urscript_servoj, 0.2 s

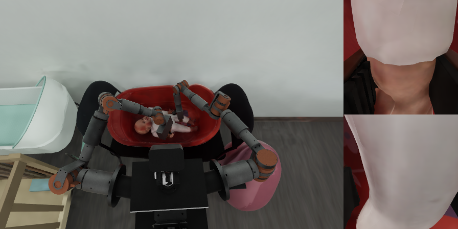R joints -17 98 28 -18 60 96 -59, 495 -109 62, -22 -12 -97, 97 8 -23, 59. L joints -29 104 -145 87 36 41 -146, 335 -12 101, -19 -22 -96, 90 -43 -8, 26. Camera -140 -8 1303, 47 -3 -88, -6 -100 0
servoj([-0.2962, 1.7111, 0.4828, -0.3143, 1.0452, 1.6788, -1.0363]) # right
rq_move(46) # right
servoj([-0.5138, 1.8183, -2.5369, 1.5228, 0.6233, 0.7192, -2.5564]) # left
rq_move(163) # left

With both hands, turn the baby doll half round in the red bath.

servoj([-0.2972, 1.7139, 0.4853, -0.3027, 1.0432, 1.6739, -1.0479]) # right
rq_move(185) # right
servoj([-0.5090, 1.8197, -2.5352, 1.5197, 0.6253, 0.7200, -2.5526]) # left
rq_move(255) # left
